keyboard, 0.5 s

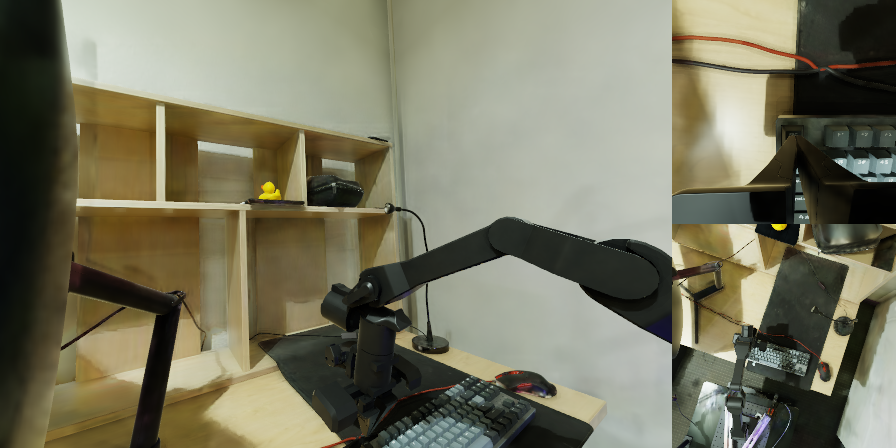R 36 305 452, -13 97 18, 81 0 59, 0. Camera 373, 0 -6 100, 100 4 0

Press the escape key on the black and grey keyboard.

> f8 w2
